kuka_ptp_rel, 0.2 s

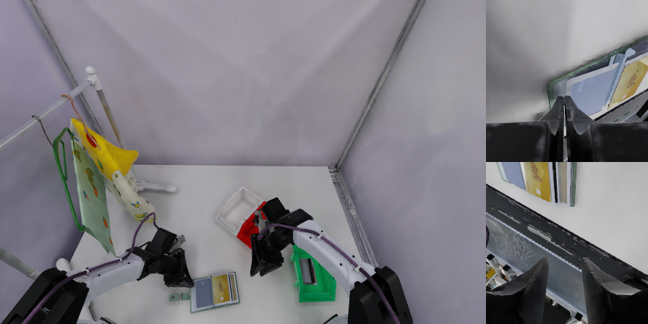R joints 27 87 64 -60 -30 19, 182 -105 134, -13 49 -86, 15 -85 -51, 32. L joints -24 84 32 -18 25 -39, 179 120 21, 9 -52 -85, 15 -84 53, 0. Camera -59 -36 893, 68 -3 -73, -1 -100 3

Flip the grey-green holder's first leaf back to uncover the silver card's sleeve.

R: PTP_REL {A1 4.59, A2 2.48, A3 -0.65, A4 4.99, A5 0.66, A6 4.02}
R: GRIP(37.9)
L: PTP_REL {A1 0.03, A2 0.20, A3 0.01, A4 0.05, A5 -0.02, A6 0.06}
